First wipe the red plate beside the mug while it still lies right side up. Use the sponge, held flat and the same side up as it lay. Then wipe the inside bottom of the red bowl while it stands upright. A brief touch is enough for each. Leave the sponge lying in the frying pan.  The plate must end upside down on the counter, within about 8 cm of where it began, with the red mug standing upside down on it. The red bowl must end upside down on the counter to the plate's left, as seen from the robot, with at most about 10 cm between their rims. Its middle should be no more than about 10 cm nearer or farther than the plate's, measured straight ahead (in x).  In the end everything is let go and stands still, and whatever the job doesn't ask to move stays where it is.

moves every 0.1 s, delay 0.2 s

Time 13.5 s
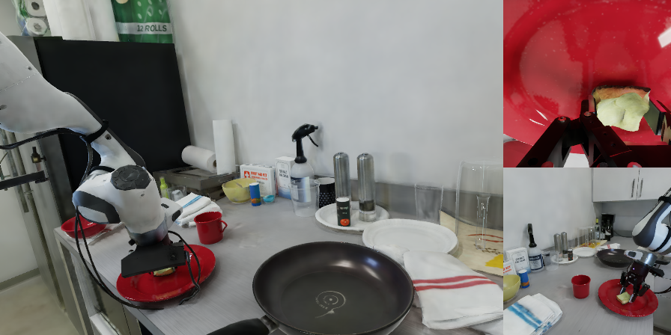C513 R427608435487588546403499476048e381464356

R466445537505484501500
R469455533504485501500
R478467524503489500500
R478474526503489500500
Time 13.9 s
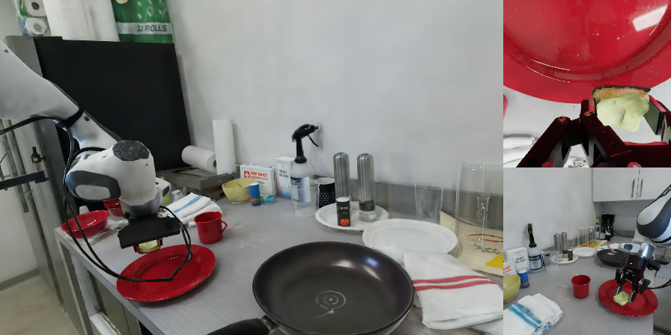C513 R415596446477587544409497458048e376462352

R475477530503488500500
R470478535503486501500
R477481531503488500500
R477485534503488500500
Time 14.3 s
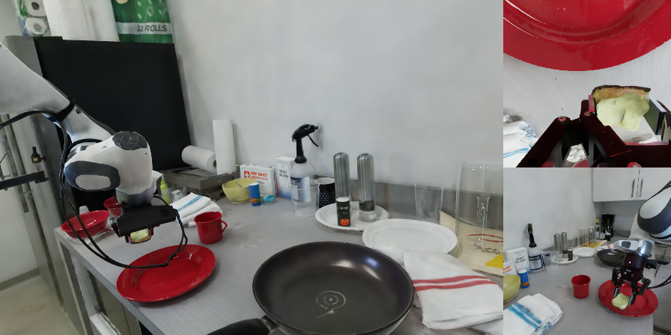C513 R407591453471586542415497448048e374461353

R476488535502488501500
R473489539502486501500
R478490535502489501500
R478490536503489501500
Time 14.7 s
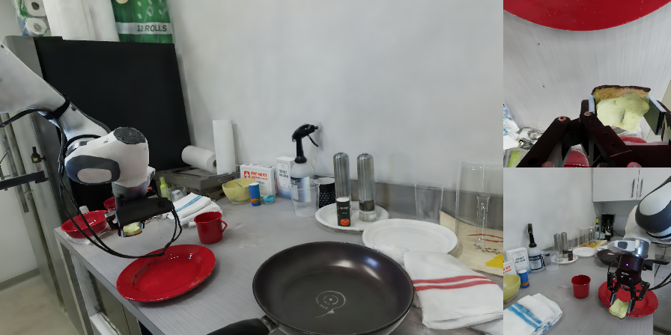C513 R399589459466586539421497439048e373462355

R476490537503488501500
R472489541503486501500
R478489536503488500500
R477489537503488500500
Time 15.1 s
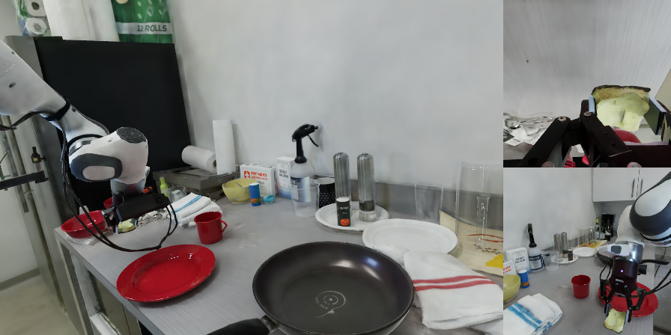C513 R389589469460585535430496429048e374465361

R476489538503487501500
R472488541503486501500
R478488536503489501500
R477488537503488501500
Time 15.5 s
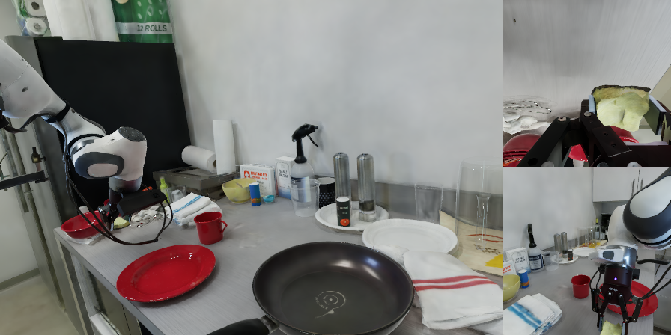C513 R380589477456584530439496421048e374468366

R476488538503488501500
R472487542503486502500
R478487537503489501500
R477488538503489501500
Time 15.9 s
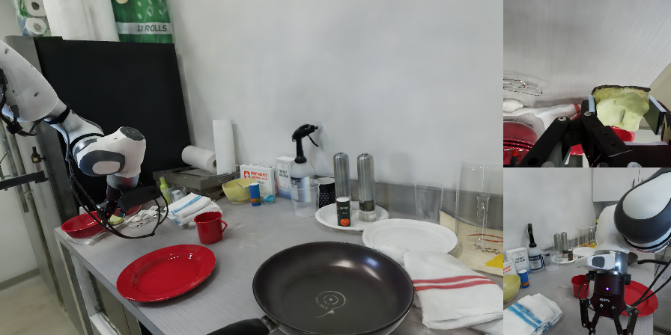C513 R372589485452584526449497414048e375472372

R475488540503488502500
R472487543503486502500
R478487538502489502500
R477487539502489501500
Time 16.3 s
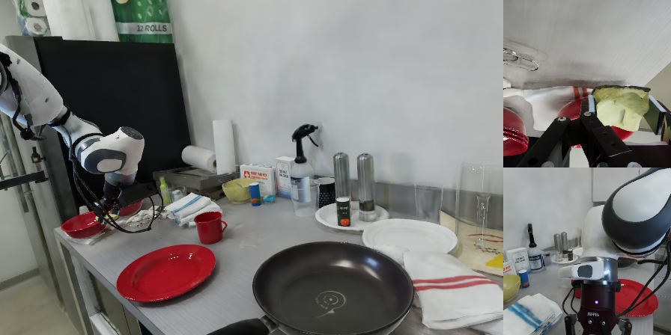C513 R363589493448583520460497408048e375477379

R476487540503488502500
R475486541503488502500
R478486539503490502500
R482487536503491501500
